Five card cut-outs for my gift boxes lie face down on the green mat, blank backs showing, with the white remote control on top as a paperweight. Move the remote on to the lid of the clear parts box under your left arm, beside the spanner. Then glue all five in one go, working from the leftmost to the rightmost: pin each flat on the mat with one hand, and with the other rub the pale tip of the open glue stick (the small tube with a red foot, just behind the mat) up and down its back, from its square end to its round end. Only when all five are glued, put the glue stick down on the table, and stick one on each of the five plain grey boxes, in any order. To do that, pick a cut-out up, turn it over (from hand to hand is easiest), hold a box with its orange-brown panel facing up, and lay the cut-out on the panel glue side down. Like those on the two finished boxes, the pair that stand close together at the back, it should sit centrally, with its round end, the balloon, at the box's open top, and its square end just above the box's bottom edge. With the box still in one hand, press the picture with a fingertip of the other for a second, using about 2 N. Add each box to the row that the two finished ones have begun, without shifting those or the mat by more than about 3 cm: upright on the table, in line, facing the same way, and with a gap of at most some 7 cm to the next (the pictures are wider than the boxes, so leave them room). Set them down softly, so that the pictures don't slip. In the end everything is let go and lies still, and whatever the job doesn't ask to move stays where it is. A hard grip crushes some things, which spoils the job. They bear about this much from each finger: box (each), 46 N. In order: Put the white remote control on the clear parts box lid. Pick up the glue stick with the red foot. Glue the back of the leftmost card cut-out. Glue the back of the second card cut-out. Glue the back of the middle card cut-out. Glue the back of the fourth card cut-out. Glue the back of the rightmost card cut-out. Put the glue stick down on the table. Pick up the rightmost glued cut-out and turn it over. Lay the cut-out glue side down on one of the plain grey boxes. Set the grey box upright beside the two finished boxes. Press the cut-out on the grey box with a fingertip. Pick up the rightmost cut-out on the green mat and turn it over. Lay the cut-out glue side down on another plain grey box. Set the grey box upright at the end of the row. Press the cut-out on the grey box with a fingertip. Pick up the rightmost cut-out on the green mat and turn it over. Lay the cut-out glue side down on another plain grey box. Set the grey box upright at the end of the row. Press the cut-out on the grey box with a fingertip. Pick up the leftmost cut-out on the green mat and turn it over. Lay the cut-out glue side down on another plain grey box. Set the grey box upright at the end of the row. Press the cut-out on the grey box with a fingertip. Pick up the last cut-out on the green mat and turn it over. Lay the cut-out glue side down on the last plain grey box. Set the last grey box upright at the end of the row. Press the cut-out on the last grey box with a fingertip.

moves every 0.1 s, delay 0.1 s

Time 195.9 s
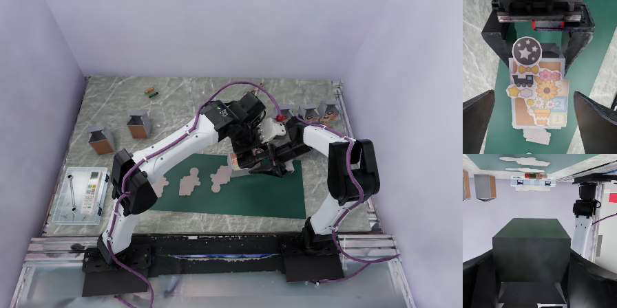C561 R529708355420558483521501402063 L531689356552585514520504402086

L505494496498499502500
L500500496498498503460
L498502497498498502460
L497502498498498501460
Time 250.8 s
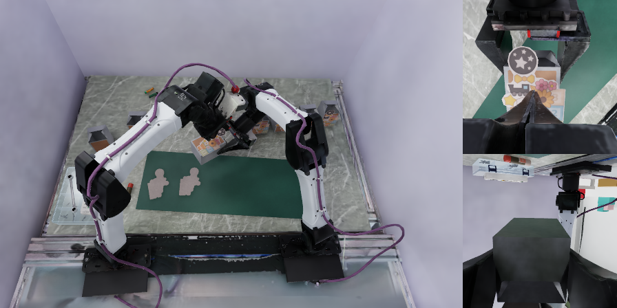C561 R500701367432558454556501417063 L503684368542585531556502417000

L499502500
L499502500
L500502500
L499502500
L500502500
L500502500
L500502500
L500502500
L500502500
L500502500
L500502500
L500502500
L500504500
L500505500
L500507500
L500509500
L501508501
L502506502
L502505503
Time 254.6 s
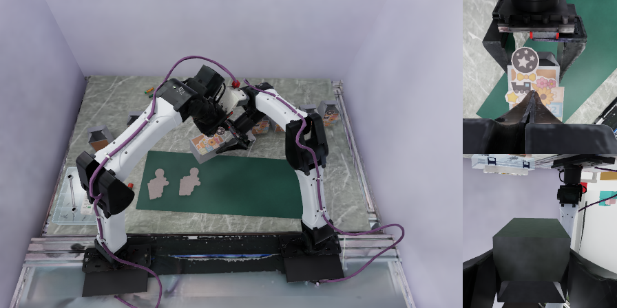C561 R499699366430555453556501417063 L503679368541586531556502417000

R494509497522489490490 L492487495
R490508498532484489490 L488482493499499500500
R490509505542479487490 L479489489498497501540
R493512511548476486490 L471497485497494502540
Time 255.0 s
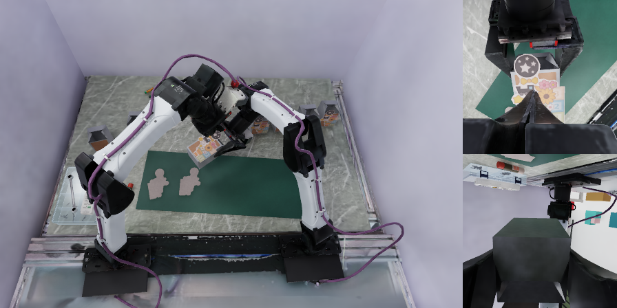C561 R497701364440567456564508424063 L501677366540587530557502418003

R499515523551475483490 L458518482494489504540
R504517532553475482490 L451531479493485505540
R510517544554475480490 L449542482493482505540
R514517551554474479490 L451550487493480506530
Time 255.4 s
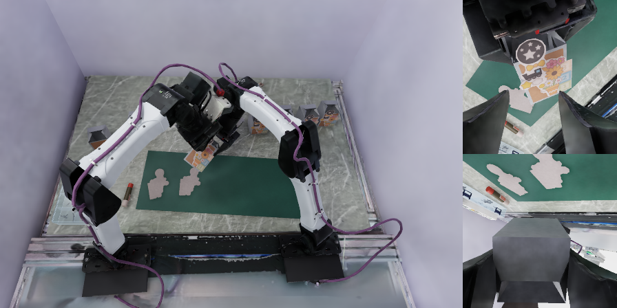C561 R494703365459588477583525450063 L488684360532592525563499423066

R520514562555474478490 L453552491494480505509
R525510571556475477490 L454552491495480505500
R531506579556476476490 L453551491496480505500
R536503583556477476490 L454550491496480505500
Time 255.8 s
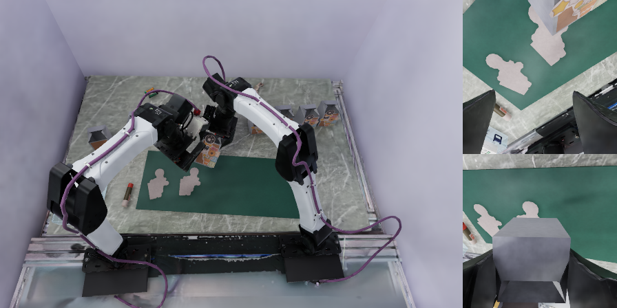C561 R499708376477597510596524484063 L472703353518597517577497436084

R540504584549481478490 L456550492497481505500
R542505585543485481490 L458551493497482505500
R538504582533491487490 L467546496499485504500
R538504577526496491490 L475540499500488503500
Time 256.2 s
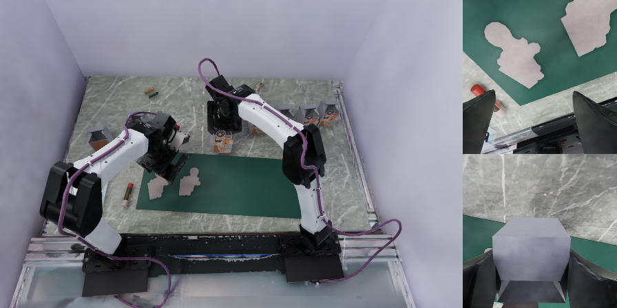C561 R508712392488591540599508512063 L457720348508599510587498451084

R530501564519499494490 L486530503502492502500
R522505550514499495490 L493525504502495501500
R513508534510500495490 L497517503502497500500
R507510526508500496490 L498510502501497500500
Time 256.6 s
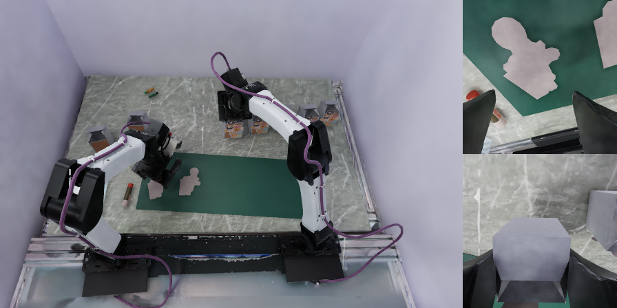C561 R517711405489585552599504516063 L453729347505599510590500457084

R505511522506501496490 L498506501
R506512520505502496490 L497505499
R506512519505503496490 L497505498
R506512519505503497490 L497505498
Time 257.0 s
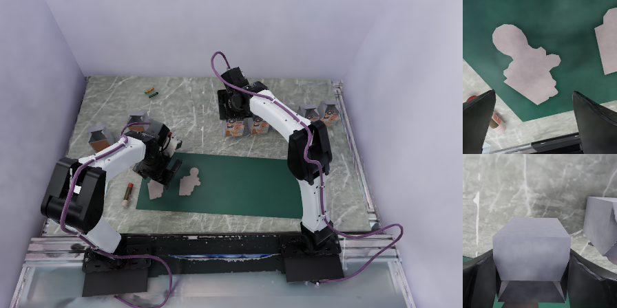C561 R517711407488584553598503518063 L453730348506599512591500458084

R506509518505503497490 L497505497
R505504515504502498490 L497504497
R503499509504502499490 L499502498
R500496505
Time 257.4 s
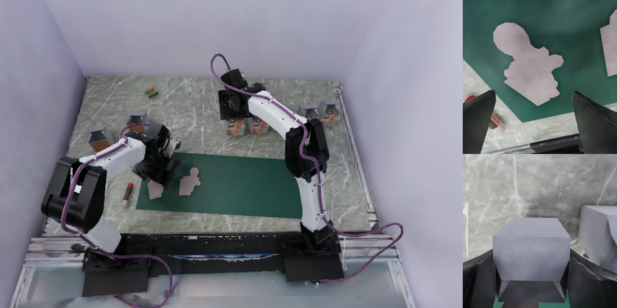C561 R518715410492583555599499516063 L452731348505599511591500459084

R498496502
R498497499
R498498498
R499499497
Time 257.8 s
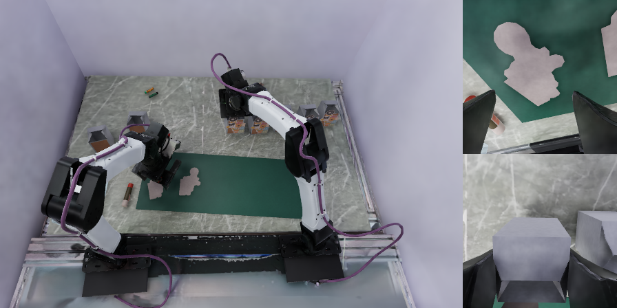C561 R519714412492582557599499515063 L452731348505599511592500460084

R499498497
R499499497
R499498497
R500499498
R500499498
R500499498
R500499498
R500499498
R500499498
R500499498
R500499498
R501502500 L499503500
R501506501 L499507500
R500511502 L499513500
R499515503 L499515500
R498515506 L499514501
R497514507 L499510503
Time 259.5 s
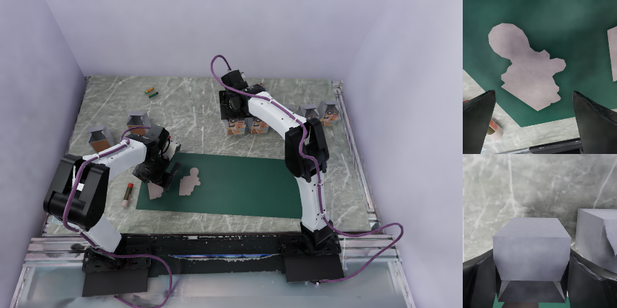C561 R519716411493582557599498515063 L452735347504599510592500460084

R497515507 L499506504
R498518507 L499505503
R499521506 L499505502
R499520505 L499504501501501501500
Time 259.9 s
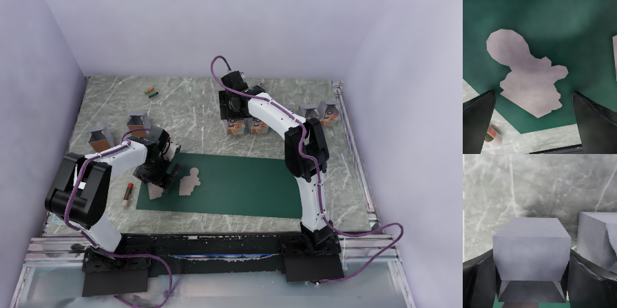C561 R519717412492581558599499515063 L452737347505599511592500460084

R499521505 L499503501
R500521505 L499502501
R500520505 L498502501
R500520504 L498502501
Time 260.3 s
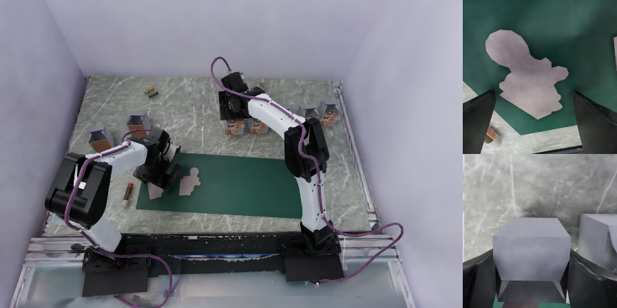C561 R518717412492581559599499515063 L452737347505599511592500460084

R500519504 L498502501
R500519503 L499502501
R500519503 L499502501
R501518502 L499502500
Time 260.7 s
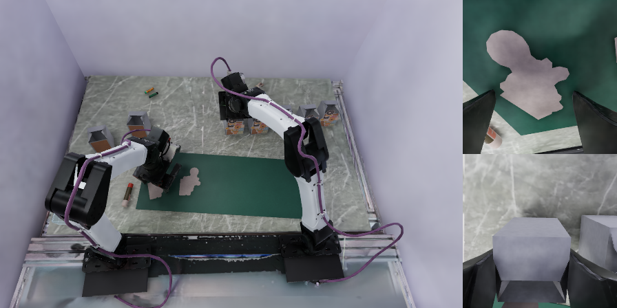C561 R518719413492581559599499515063 L451737347504599511592500460084

R501512502 L499502500
R501504501 L499502500
L499502500
L499502500
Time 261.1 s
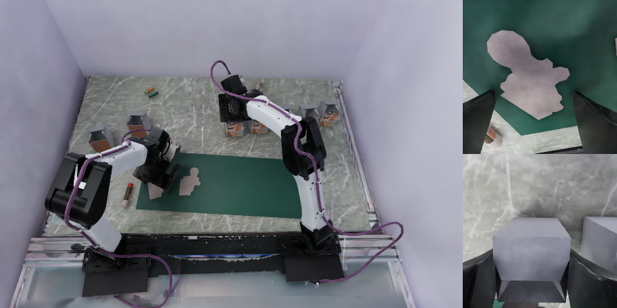C561 R518722413492582557599499515063 L451737347504599511592501460084

L499502500
L499502500
L499502500500500500475
L499502500500501500475
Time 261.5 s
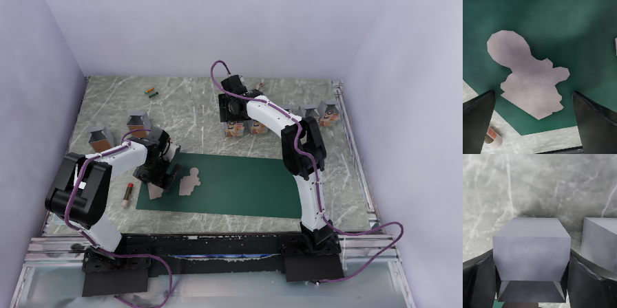C561 R518722413492582557599499515063 L451737347504599511592501460082

L500502500500501500481
L500502499499501500492
L500502500500501500492
L499502500500501500492
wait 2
L500502499
L500502500
L500502499
L499502500
L500502500
L500502500
L500502499
L499502499
R498493502500500500521 L500498500
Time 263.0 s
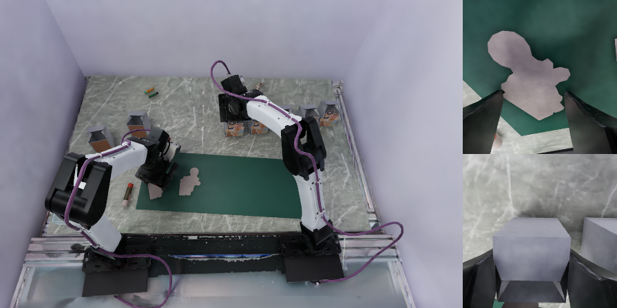C561 R518722413492582557599499515063 L452737347504599511592501460068

R496487503500500500521 L500493500
R495487503500500500519 L500483500
R495485505 L500474501
R495485505 L502461505503500496490
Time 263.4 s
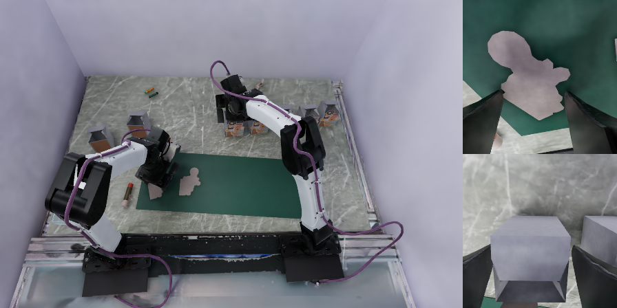C561 R519723413493583556599498515083 L451737347504599511592501460068

R495486504 L505450511506499491490
R496484501 L510444518512497482490
R496480499503500502500 L514443522515496474490
R498475491503500502500 L521446526518495465490
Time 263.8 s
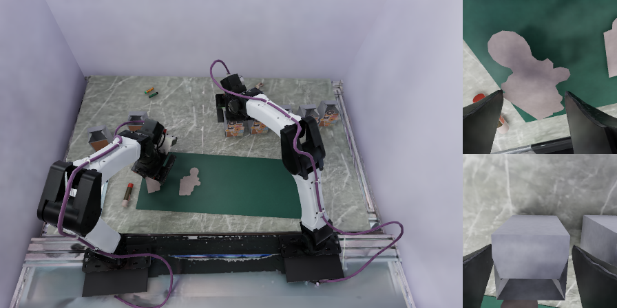C561 R519722413493583555599498515083 L451728350507599516593500462068

R500468484503500502500 L527447532522495458490
R503459475 L532446538526495453490
R505450470503500502500 L535446538527496451490
R501444468503500504500 L537443539528496449490
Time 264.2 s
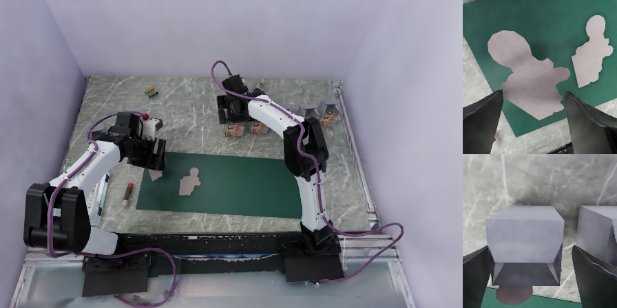C561 R521720409493584554599498516083 L453716359536585537592474470068

R499446466502500505500 L538438542530496449490
R493449467498498511505 L537432543532496448490
R487452468494496516505 L535425544535496448490
R475452470488491526500 L531423542535497452490
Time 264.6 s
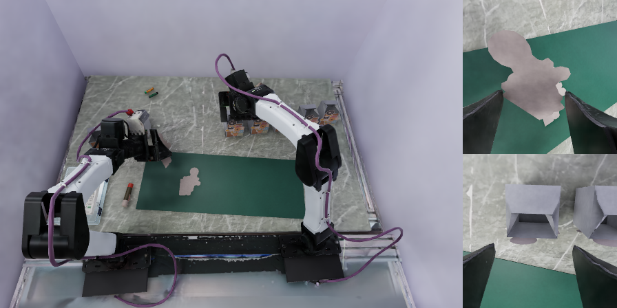C561 R520706402489582555598502517086 L459709369560554559578444472068

R466448473485488535500 L527424539534497455490
R458445477483486543500 L522431530529498462490
R456444479481485548500 L518436522526499468490
R451449476479483550500 L514443512522501477490
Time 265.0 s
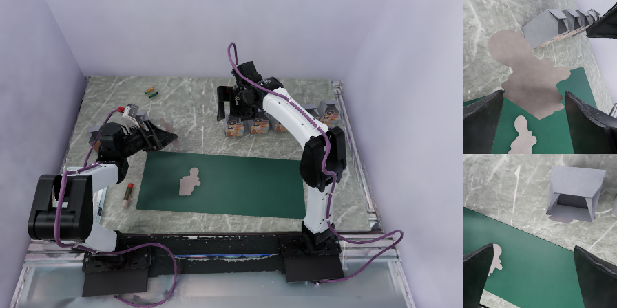C561 R513698396461583541592531524087 L464700380566519572558426466068

R447453475479481552500 L510450505518503486490
R444461476479480553500 L506461500514502492490
R445470477479480553500 L505472498509502495490
R448482477477479552500 L505480498507502497490
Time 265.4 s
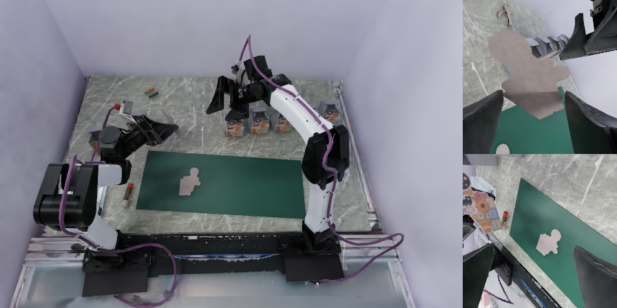C561 R500689392424562519565572524087 L466691382567500574548424456068

R451485479478479552500 L505484498505503498490
R454483482482480549500 L505487498504503499490
R456478482487481545500 L503490498503502499490
R459473481492483539500 L503492499502502500490
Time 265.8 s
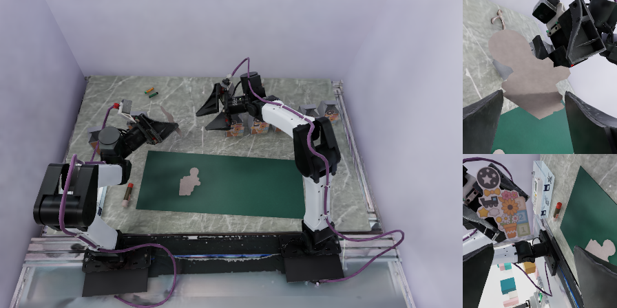C561 R488694389404529500529596507087 L466689382567497574547424454068

R460474478495484533500 L502493499
R467477476497486525500 L501494499
R476480478499489517500 L501495500
R487478483501493511500 L500496501
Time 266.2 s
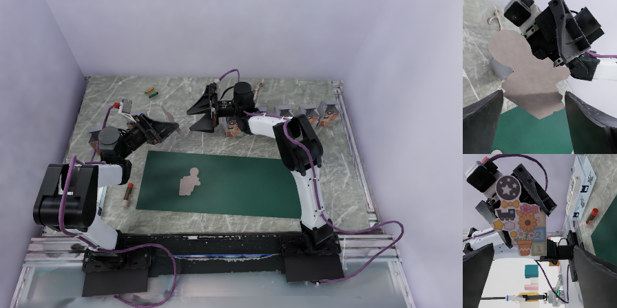C561 R478694387400503491503600501087 L467688382568496573546425453068

R495475489503496507500
R498479493504497505500
R499483494503497503500 L499503500
R499485494502498503500 L499503500
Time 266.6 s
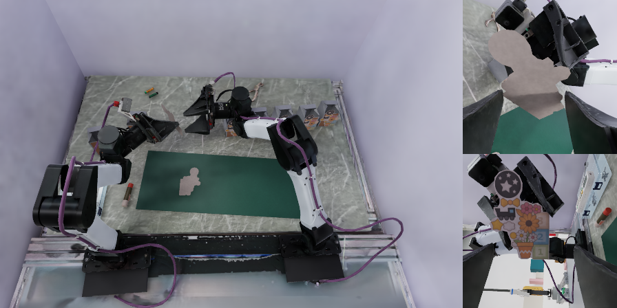C561 R476691385401498488498600500087 L467687382569495572545425451068

R499486495502498503500 L499502500
R499486495503498503500
R498489496503498502500
R498491497
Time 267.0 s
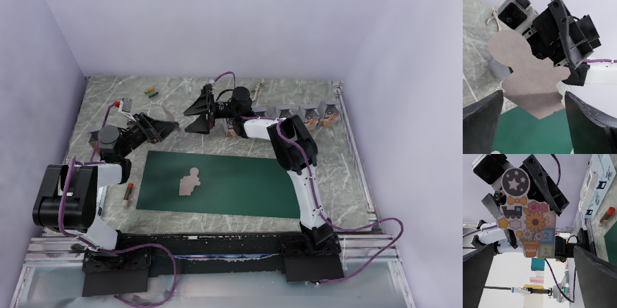C561 R476690384401496487496600501087 L467687382569496572545425452068

R498492498
R499492499
R499494500
R500495500
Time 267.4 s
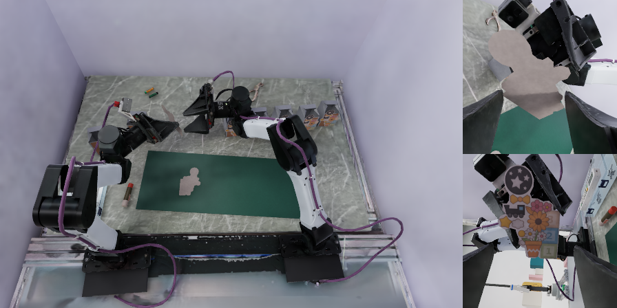C561 R475689384401496485495600502087 L467687382569496572545425452068

R500495500
R500496500
R500497500
hold
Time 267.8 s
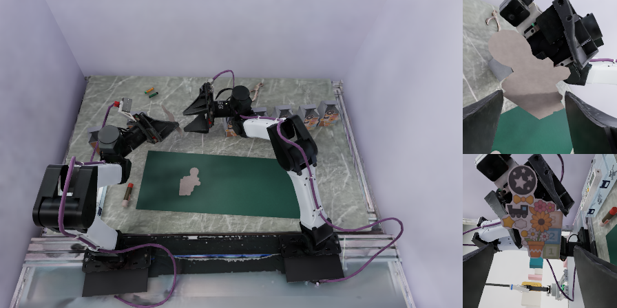C561 R475688384401495485495600502087 L467687382569496572545425452068

hold
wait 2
R496501500
R491500499499500499500
R487499499
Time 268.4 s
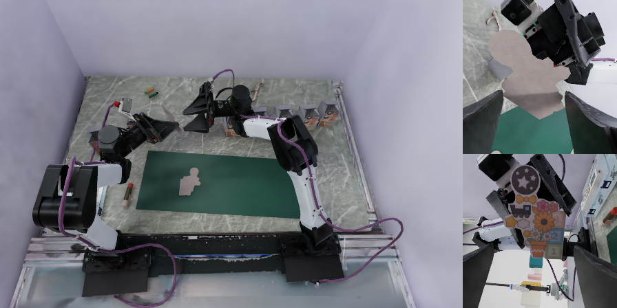C561 R475687383401495485495600503087 L467687382569496572546425452068

R485500499
R486502502
R489505504498503499500
R490507506498504499500
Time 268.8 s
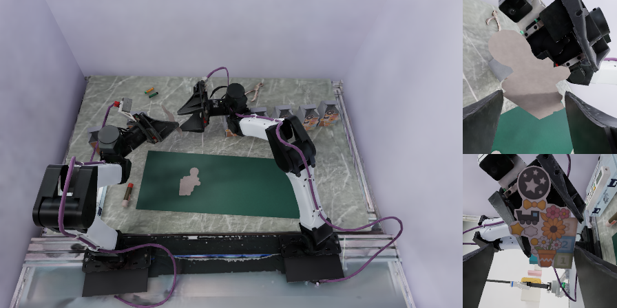C561 R471685381402495482494600503087 L467687382569496572546425452068

R490510507497504499500
R489510506497504499500
R488510505498503499500
R487513504497503499500
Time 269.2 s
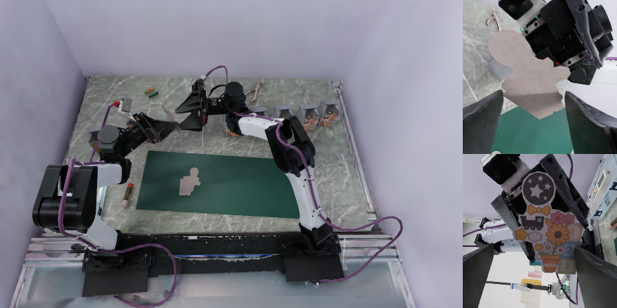C561 R470683382402495483494600503087 L467687382569495572546425452068

R488514504497503499500
R489515503498503499500 L501503500
R490515503498502499500 L502503500
R490516503498502499500 L502503500
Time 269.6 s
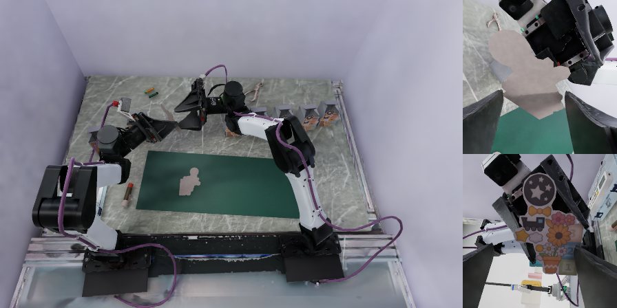C561 R469683382402495483494600503088 L467686382568495573546426452068

R490516503497502499500 L502503499
R490516503497502499500 L502503499
R491516502497502499500 L502503499
R492515501497502498500 L503502498
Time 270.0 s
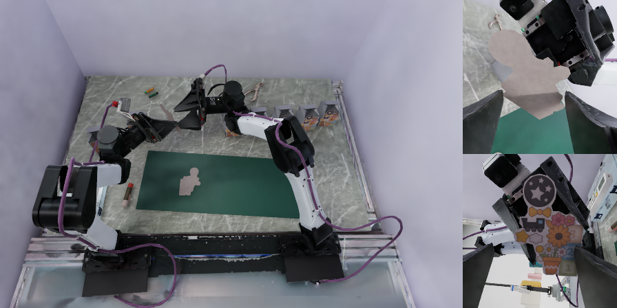C561 R469683383401495484494600503088 L466687382567495574547426452068

R494511500 L503500498
R496508498 L503498499
R497507498 L504497499
R497506498 L504497498
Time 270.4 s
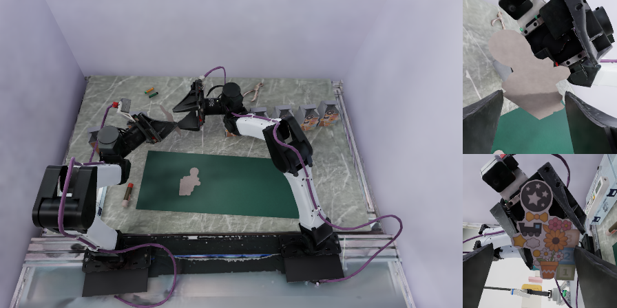C561 R468685384401495486494600503088 L466688382567497574547425454068

R499508498 L504497498
R502509499498498499500 L504497499
R504510500498497499500 L503497499
R506511501498497499500 L503497499
R506509500498497499500 L503495498502502499490
R506507499498497499500 L503493498503502499490
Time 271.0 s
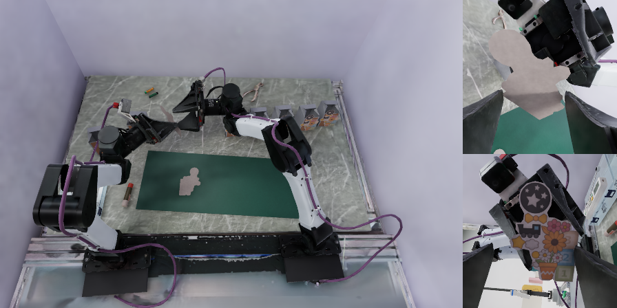C561 R467686384401495486494600502088 L466689382567498574547424455068

R504506499499497499500 L503492498503502499490
R503505498499497499500 L503493499503501499490
R500505498498497499500 L502494499
R497505497498497499500 L502495499
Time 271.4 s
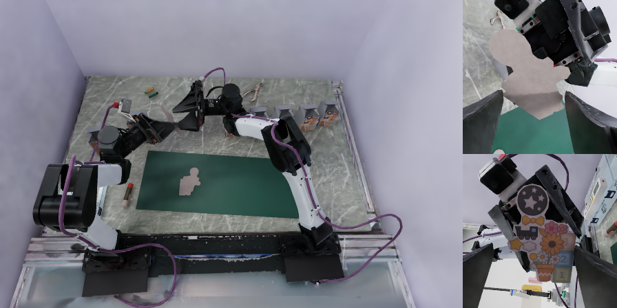C561 R467686384401494486494600502088 L466688382568497573547425453068

R497506497498497499500 L502496499
R496507495498497498500 L502497499
R495507494498497498500 L502498499
R499504497498497498500 L498501501
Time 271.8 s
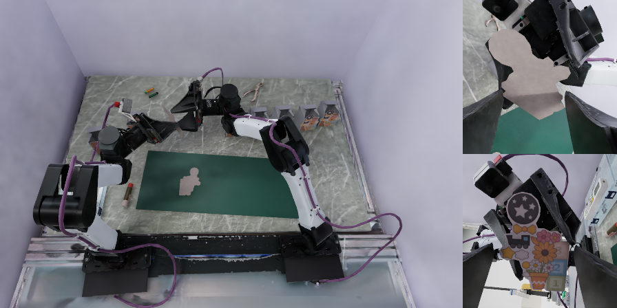C561 R465687383401495484494600502088 L468687381570494571545426450068

R505500504 L493504504498497501490
R510500510 L492504505498496501490
R511501510 L492504505498496501490
R512501510 L494504504498497501490
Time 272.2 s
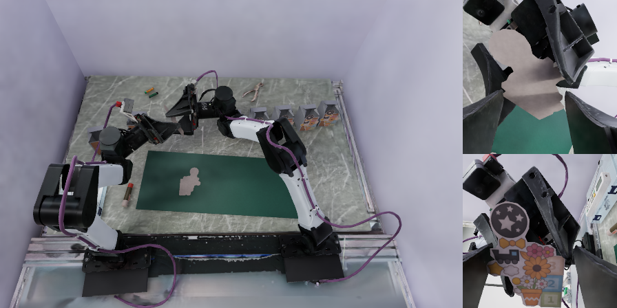C561 R462688380402495482495600501088 L469686381571493570544426449068

R512500510 L495504504498497501490
R510499507 L496503503
R509499506 L497501503
R508498505 L498500502
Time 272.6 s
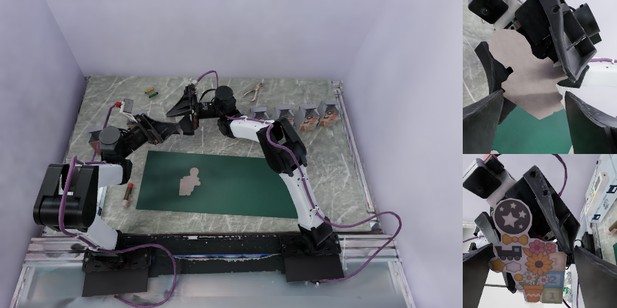C561 R463688381402496482496600500088 L468687381570495571544425451068

R505498502 L498498501
R502498499 L499497501
R499498498 L500496500
R499498497 L501496500
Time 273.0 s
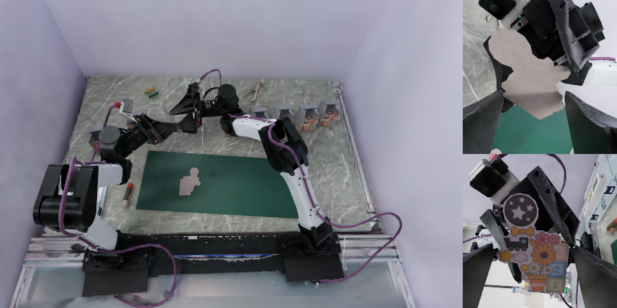C561 R465688383402496483496600500088 L468688381569497572546425453068

R499498498 L501496500
R499499498 L501496500
R499499498 L501497500
R499499498 L501497500
R499499499 L501497500
L500497500
L500497500
L500498500
hold
